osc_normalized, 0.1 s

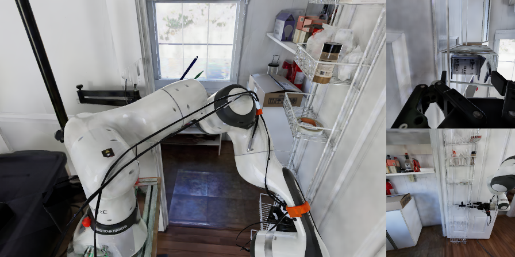R 593 102 -36, 53 84 -9, -84 54 0, 76. Camera 181 -379 631, 6 84 -53, 100 -7 1

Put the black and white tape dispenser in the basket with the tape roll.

[0.008, 0.016, -0.003, 0.000, 0.000, 0.000, -0.73]
